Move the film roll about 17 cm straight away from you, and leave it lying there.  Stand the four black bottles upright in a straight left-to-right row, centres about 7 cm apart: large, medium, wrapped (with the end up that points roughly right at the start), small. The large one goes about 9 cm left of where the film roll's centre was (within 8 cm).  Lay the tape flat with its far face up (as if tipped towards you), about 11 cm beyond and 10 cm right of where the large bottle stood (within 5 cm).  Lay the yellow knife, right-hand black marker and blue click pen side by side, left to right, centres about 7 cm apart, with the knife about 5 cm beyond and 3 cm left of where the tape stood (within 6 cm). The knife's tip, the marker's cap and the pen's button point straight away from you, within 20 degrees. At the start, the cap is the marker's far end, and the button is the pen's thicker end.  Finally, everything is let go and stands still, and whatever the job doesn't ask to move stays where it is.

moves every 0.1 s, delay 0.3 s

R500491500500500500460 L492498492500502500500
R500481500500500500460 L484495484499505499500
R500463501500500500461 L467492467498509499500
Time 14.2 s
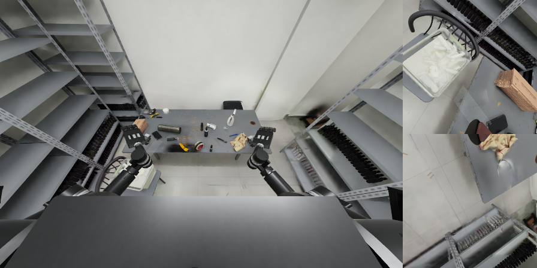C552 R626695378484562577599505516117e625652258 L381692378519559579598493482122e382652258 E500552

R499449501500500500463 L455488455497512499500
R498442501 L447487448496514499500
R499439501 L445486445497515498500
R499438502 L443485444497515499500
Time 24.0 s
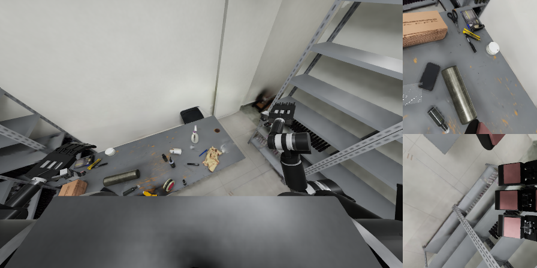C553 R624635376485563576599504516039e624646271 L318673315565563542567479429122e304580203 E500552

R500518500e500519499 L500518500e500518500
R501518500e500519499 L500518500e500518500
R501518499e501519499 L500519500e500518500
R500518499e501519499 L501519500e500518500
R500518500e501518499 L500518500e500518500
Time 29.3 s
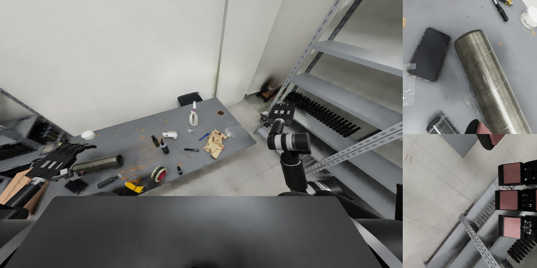C552 R621635381484563576598504517039e622645275 L315673315564563543568479430122e303579203 E500552

R501503500e501505500 L501502500e500503500
R501503500e500506501 L501502500e500503500
R500503500e500507501 L500503500e499503500
R500504500e500505500 L500505500e500504500
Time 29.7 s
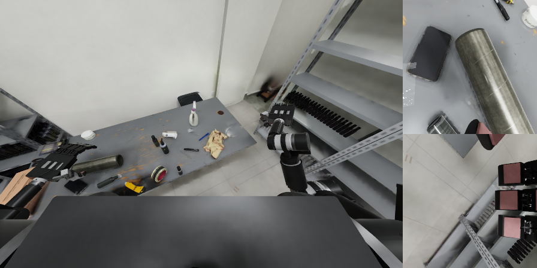C552 R620635381484563576598504517039e622645275 L315673315564563543568479430122e303580203 E500552

R500503500e501504499 L500503500e500503500
R500503500e501505500 L500503500e500503500
R500503500e501505500 L500503500e500503500
R501503499e500505501 Le499502500
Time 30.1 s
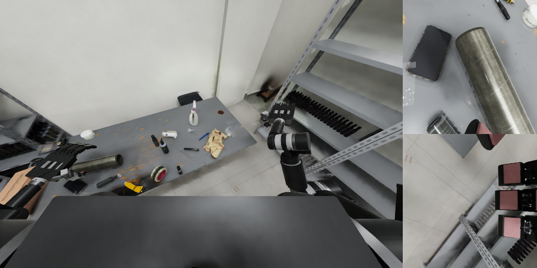C553 R622637375485563576599504516039e622647270 L316675314565563542567479429122e302581202 E500552

R501502499e500505501 Le499501500
Re500505502 Le499501500
Re500504503 Le499501500
Re500503501 L500502500e500502500
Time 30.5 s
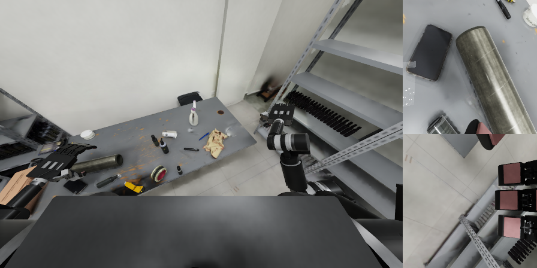C553 R622638375485563576599504516039e622647269 L316676314565563542567479429122e302582202 E500552

hold
hold
hold
hold
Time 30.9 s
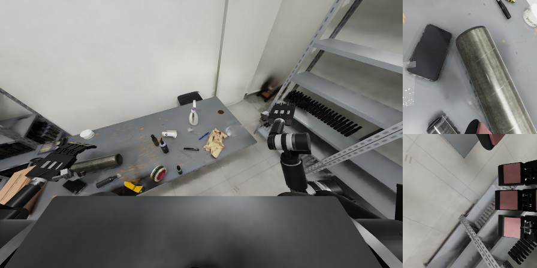C553 R622637375485563576599504516039e622647270 L316675314565563542567479429122e302581202 E500552

hold
hold
hold
L497507502500500500495
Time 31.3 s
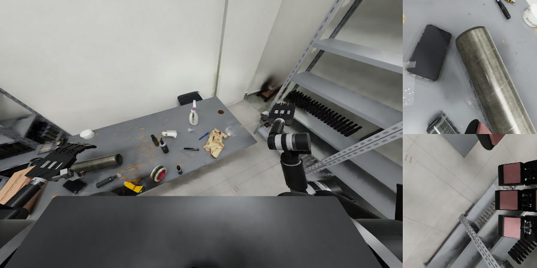C553 R622637375485563576599504516039e622647270 L316674314565563542567479429122e302582202 E500552

L494514505500500500495
L490527510
L486538513
L483542515
L483543516
L487537515
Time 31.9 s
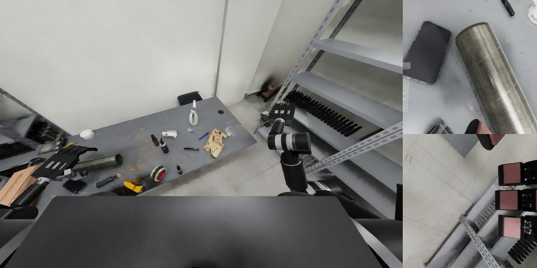C553 R622637375485563576599504516039e622647270 L312683316565563542567478429117e305591202 E500552

L491531514
L495519509
L498510506
L499505503
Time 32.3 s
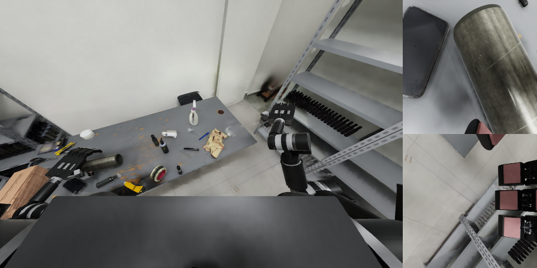C553 R622637375485563576599504516039e622647270 L306700322565563542567478429117e309607208 E500552

hold
hold
hold
L500500501500500501460
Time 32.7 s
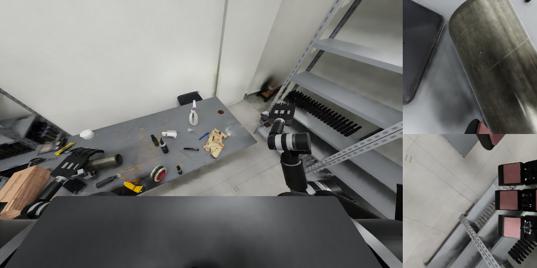C553 R622637375485563576599504516039e622647270 L305704324565563542567479429117e311612211 E500552

L500501501500500501460
L500501502500500500491
L500501502500500500492
hold
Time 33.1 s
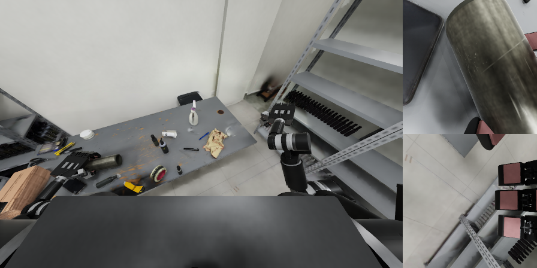C553 R622637375485563576599504516039e622647270 L305704325564564542567480429078e311612211 E500552

hold
hold
hold
hold
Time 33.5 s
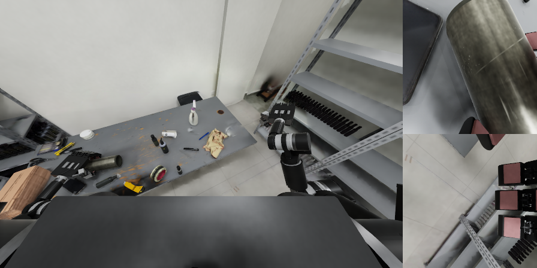C553 R622637375485563576599504516039e622647270 L305704325564564542567480429070e311613211 E500552

L498497508
L496494516
L492486531
L490481543
L488478550
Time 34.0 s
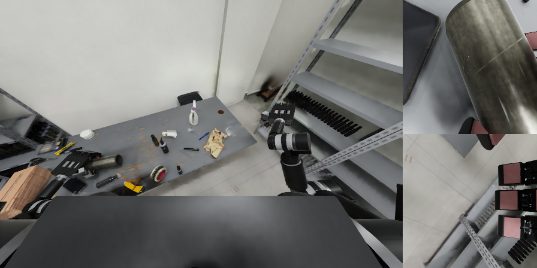C553 R622637375485563576599504516039e622647270 L305703327564564542567479429069e311613213 E500552

L487479552
L488493549
L489507546
L492518535
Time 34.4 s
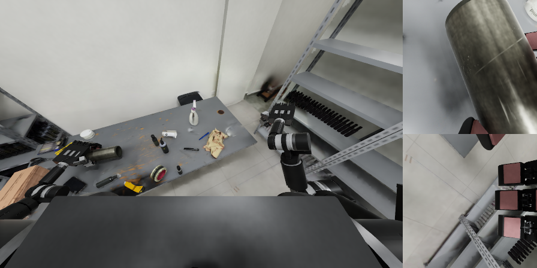C553 R622637375485563576599504516039e622647270 L300696345565564542567479429069e311615223 E500552

L495522527
L497517516e518519524
L499509509e515516512
L499505502
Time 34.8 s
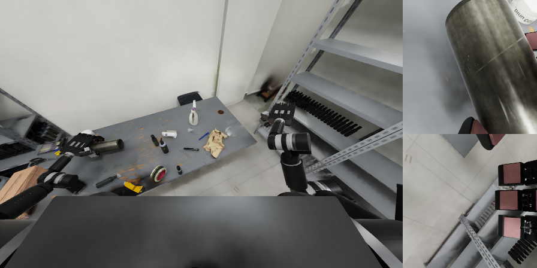C553 R622637375485563576599504516039e622647270 L296702362565564542567479429069e315622240 E500552

hold
hold
hold
L500500499500500500540
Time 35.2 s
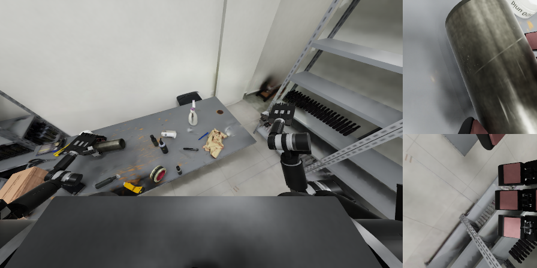C553 R622637375485563576599504516039e622647270 L295704364564564542567479429069e319626245 E500552

L500500499500500500540
L501501498500500500523
L501501497500500500510
L501500497e507508496
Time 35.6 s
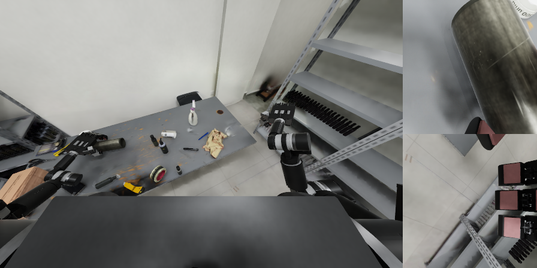C553 R622637375485563576599504516039e622647270 L296703364564564542567480429107e319626245 E500552

L500500498e508510496
L499502498
hold
hold
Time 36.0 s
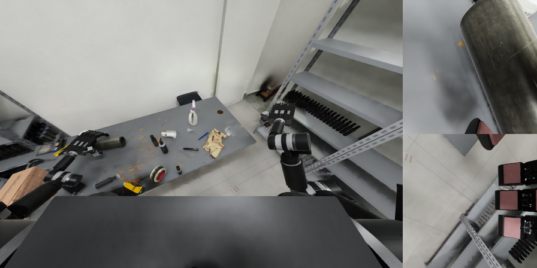C553 R622637375485563576599504516039e622647270 L296703364565564542567479429117e320627244 E500552

hold
L505492496499500501500
L510484492499500503500
L518467484498501505500
L525454478496501506500
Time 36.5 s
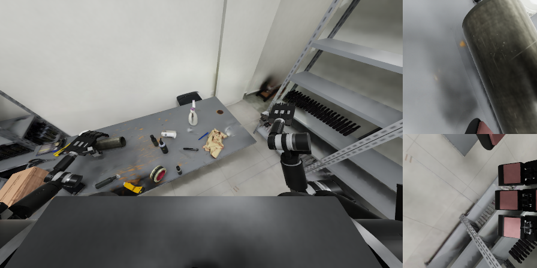C553 R622637375485563576599504516039e622647270 L297702363564565542567480429117e320627239 E500552

L531452474496501508500
L535457471496501509500
L541478466495500510500
L545497463495501512500
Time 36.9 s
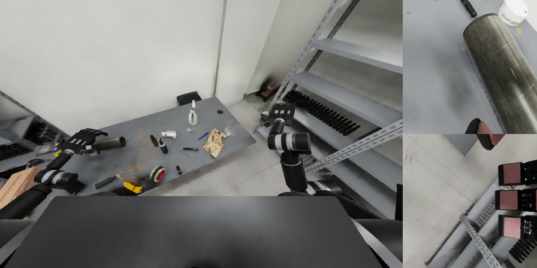C553 R622637375485563576599504516039e622647270 L305688356558572538568483429117e319624226 E500552

L549511459494501512500
L551518459493501513500e572538469
L553520458493501514500e584535471
L556520458494500511500
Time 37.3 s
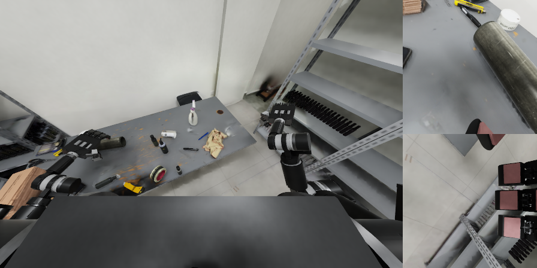C553 R622637375485563576599504516039e622647270 L323680342544584531569490429117e334633209 E500552

L551520460494500512500
L550519462494500511500
L538515472495500506500
L526511481497499503500
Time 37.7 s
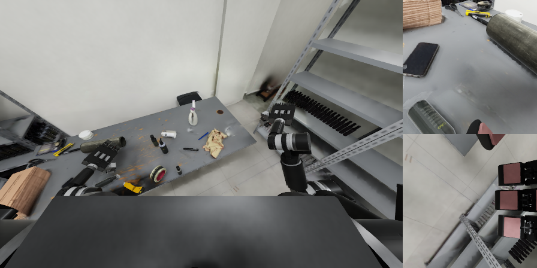C553 R622637375485563576599504516039e622647270 L344688324524595521569499428117e368645198 E500552

L511505491e531495498
L504503497
hold
hold
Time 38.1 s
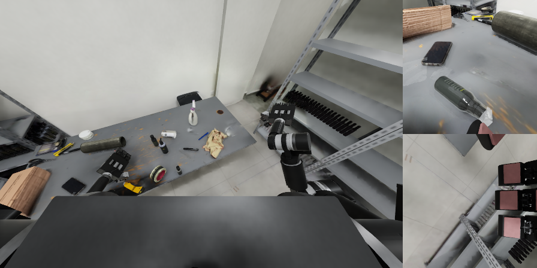C553 R622637375485563576599504516039e622647270 L358693314513598516569502428117e401644192 E500552

hold
L497504499500500500460
L494507499500500500460
L487513497500500500470
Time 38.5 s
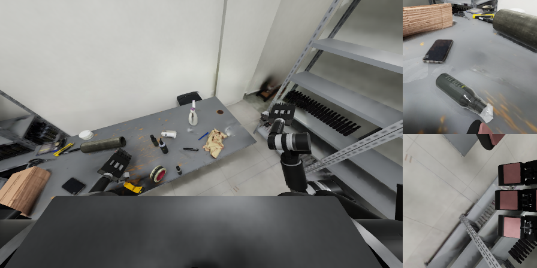C553 R622637375485563576599504516039e622647270 L358693313513598516569502428117e402644192 E500552

L482519496500500500466e491501500
L479522495499500500505e490502501
L480522496
L483521497
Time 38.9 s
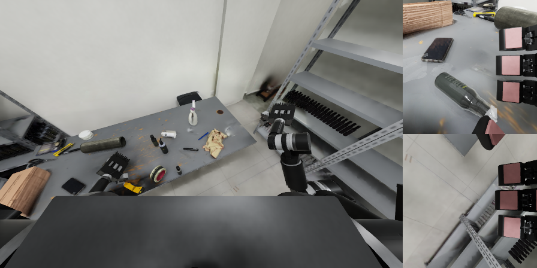C553 R622637375485563576599504516039e622647270 L353699312513598516569503427043e397644191 E500552

L487521497
L493515498
L498510499
L500505500
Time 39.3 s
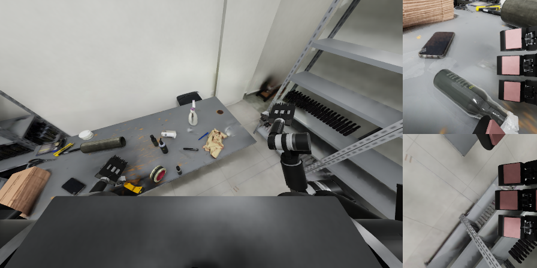C553 R622637375485563576599504516039e622647270 L346708311514598515569502428043e391645191 E500552

hold
hold
hold
L500501500
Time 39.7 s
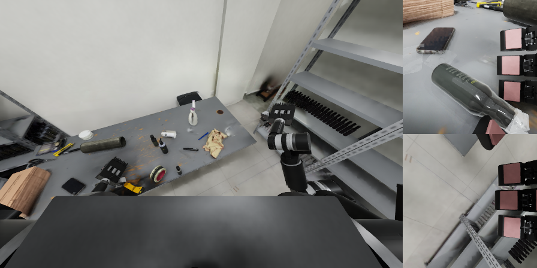C553 R622637375485563576599504516039e622647270 L345710311514598515569502428042e389645191 E500552

L500502500
L500503500
L500503500
L500503500
L500503500
L500503500
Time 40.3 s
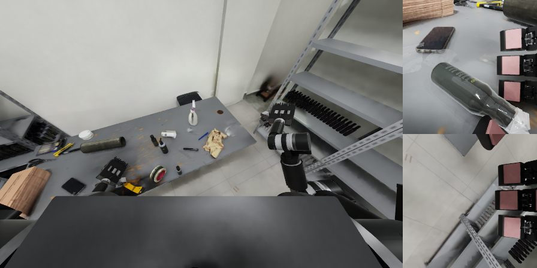C553 R622637375485563576599504516039e622647270 L345711311514598515569502428042e389645191 E500552

L500503500
L500502500
L500502500
L500503500501500499500
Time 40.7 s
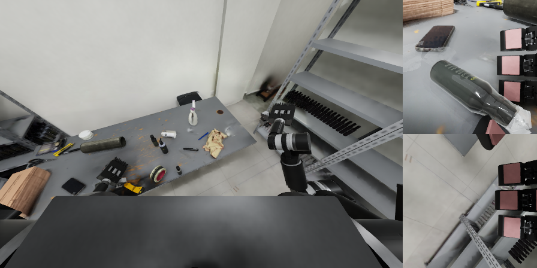C553 R622637375485563576599504516039e622647270 L345712311514598515569502428042e388645191 E500552

L500503500
L500500500
L500500500
hold
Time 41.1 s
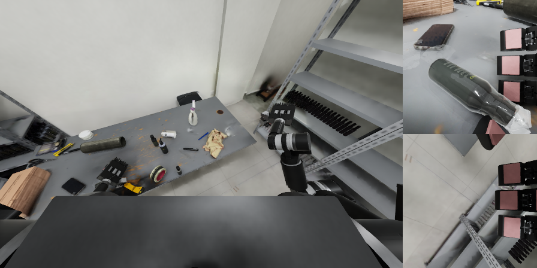C553 R622637375485563576599504516039e622647270 L345713311514598516569502428042e387645191 E500552

hold
L500500500500500500473
L500499500500500500473
L499498501
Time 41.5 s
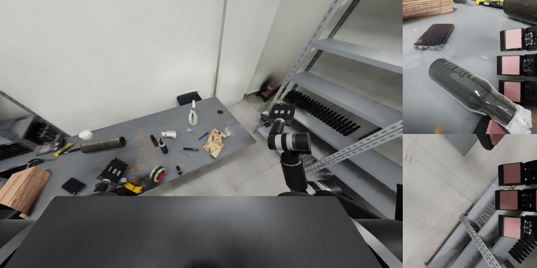C553 R622637375485563576599504516039e622647270 L345713311515598516569502428042e387645191 E500552

L499497501
L499497501500500501500
L500498501
hold
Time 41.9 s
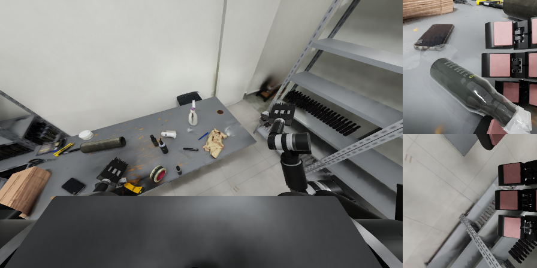C553 R622637375485563576599504516039e622647270 L345712311515598516569502428015e387645191 E500552

hold
hold
hold
hold
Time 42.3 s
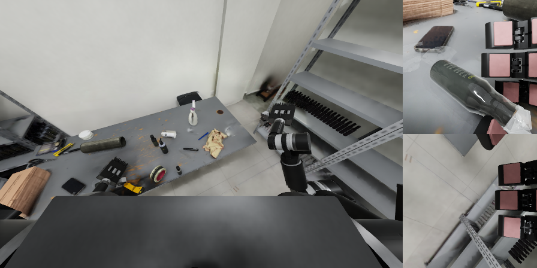C553 R622637375485563576599504516039e622647270 L345711312514598516569502428015e388645191 E500552

L497492503503499497500
L494484506506497494500
L488469511513494489500
L484457515518491485500
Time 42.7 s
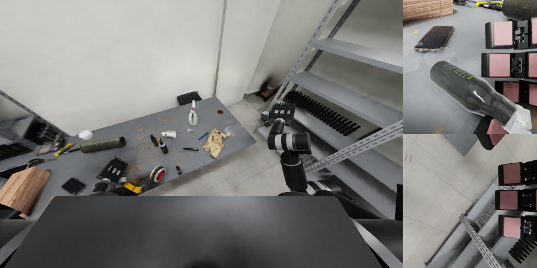C553 R622637375485563576599504516039e622647270 L345711312515597517569502428015e387645191 E500552

L481460516520490483500
L480464518522490481500
L480474518522490481500
L480482519522489481500
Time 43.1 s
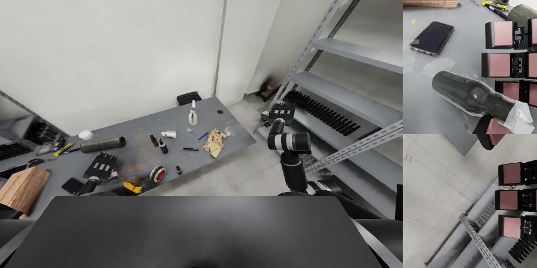C553 R622637375485563576599504516039e622647270 L339694319532584544579502438015e377642188 E500552

L480485519522489480500
L480484520522490480500e472501516
L480490520522490481500e481507523
L480496520523489481500
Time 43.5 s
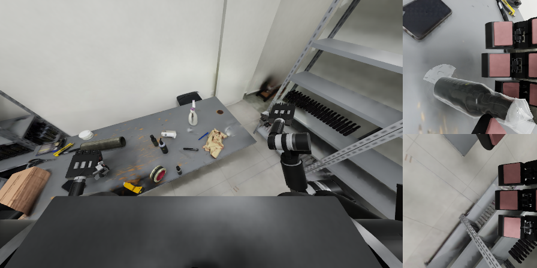C553 R622637375485563576599504516039e622647270 L330684327543550575588495453015e363641190 E500552

L481506520522489482500
L483513520520490482500
L488511515514493487500
L492508510509495492500
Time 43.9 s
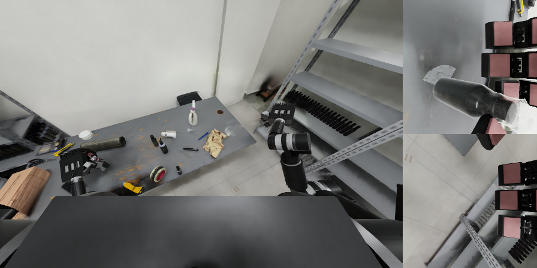C553 R622637375485563576599504516039e622647270 L323682334540513591591484462015e358643199 E500552

L496504505504498496500
hold
hold
hold
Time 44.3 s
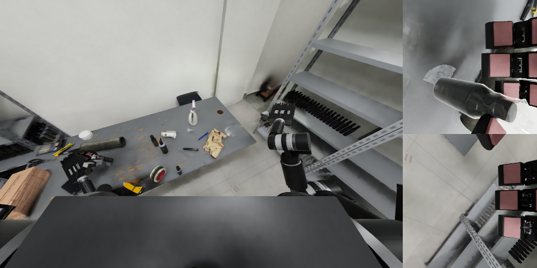C553 R622637375485563576599504516039e622647270 L318686340531489594591475467015e361649211 E500552

hold
L500502499498499502500
L500503499496498503500
L501504500492497505500
L501505500488496508500
L501505499487495508500
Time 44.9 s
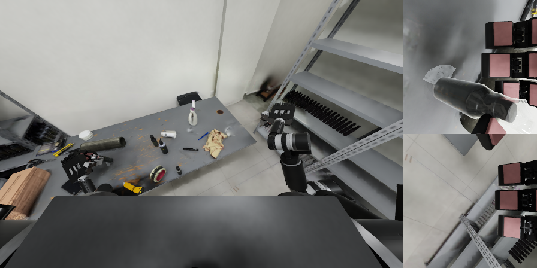C553 R622637375485563576599504516039e622647270 L318686340530493595592476469015e363649211 E500552

L501506499487495508500
L502504500491497505500
L501502500495498503500
hold
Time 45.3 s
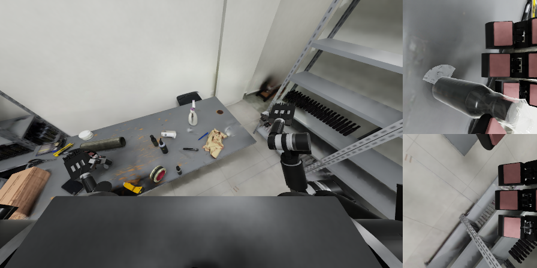C553 R622637375485563576599504516039e622647270 L318689339524513596596482479015e367650210 E500552

hold
hold
hold
L501500500500500500540
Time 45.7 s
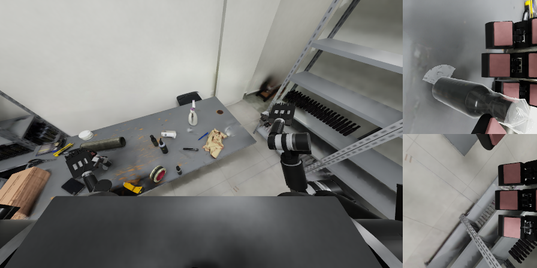C553 R622637375485563576599504516039e622647270 L318690339520521596597485483015e371651211 E500552

L502500500500500500540
L504501499500500500517
L505501498
L504500499
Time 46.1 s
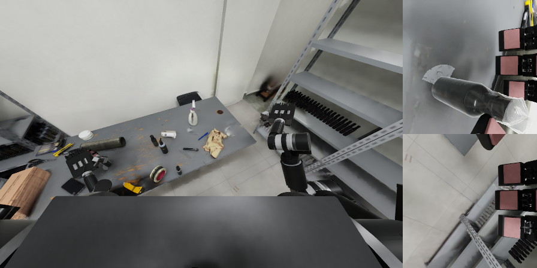C553 R622637375485563576599504516039e622647270 L318689339520521596597485482055e371651211 E500552

L503500499
hold
hold
hold
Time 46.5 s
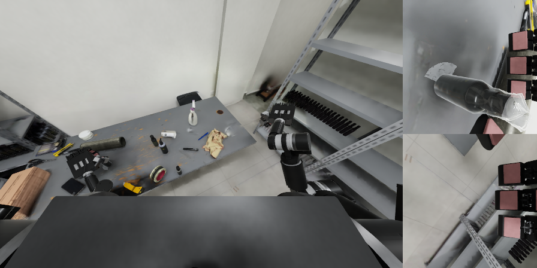C553 R622637375485563576599504516039e622647270 L320689339520521596597485482059e372651210 E500552

hold
L508496504499503501511
L517491508498506503511
L533482514496512506500
L546476520494516508500
L553476524493519509500
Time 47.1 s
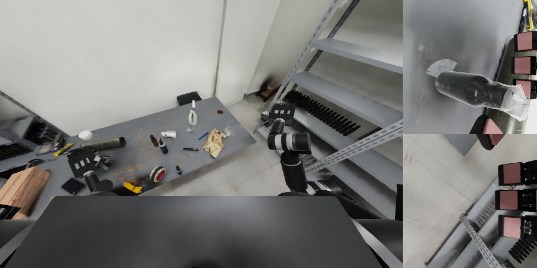C553 R622637375485563576599504516039e622647270 L324687341524523594597487478070e372651209 E500552

L557477525493520509500
L558482526493520509500
L560487528493521509500e500504515
L561489528493521510500e508507522
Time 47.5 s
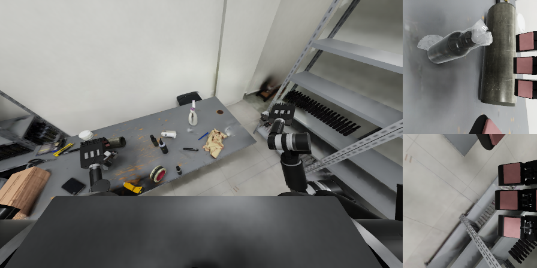C553 R622637375485563576599504516039e622647270 L346678350545537581588496453069e371650209 E500552

L561489529493521510500
L561489529493521509500
L560488529493521509500
L559492529493521510500
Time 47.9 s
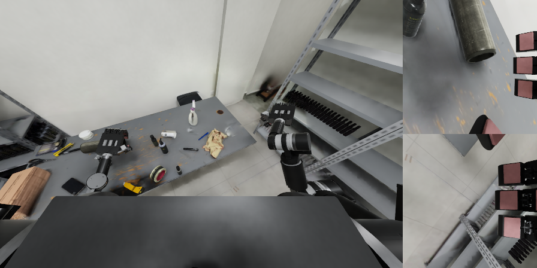C553 R622637375485563576599504516039e622647270 L370674361559552561572501430069e374652215 E500552

L558495529493520510500
L550508525494517508500
L542521522496514507500
L527524514497510505500
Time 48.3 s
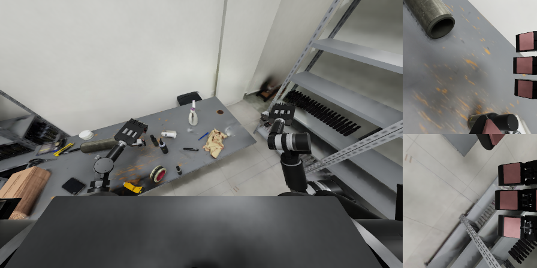C553 R622637375485563576599504516039e622647270 L399671374566569530542499409069e385655235 E500552

L515520508498506502500e488498513
L506511503
L501503501
hold
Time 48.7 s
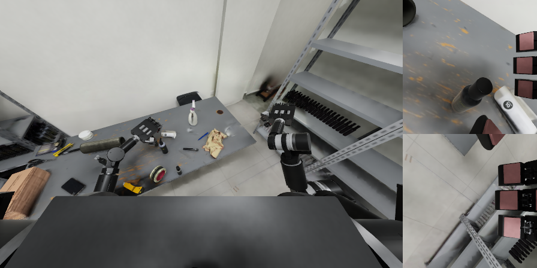C553 R622637375485563576599504516039e622647270 L411679380564575517528498404069e384654246 E500552

hold
L496506499
L491512499
L483523499
L478531499
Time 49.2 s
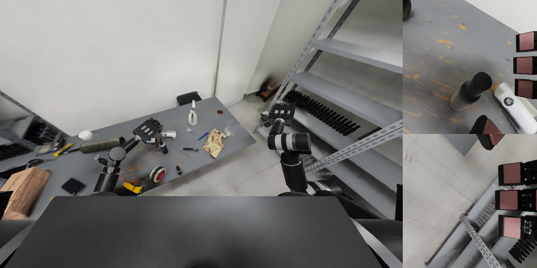C553 R622637375485563576599504516039e622647270 L412681380564575516527497404069e381654247 E500552

L480531500
L485527502
L493518503
L498510503
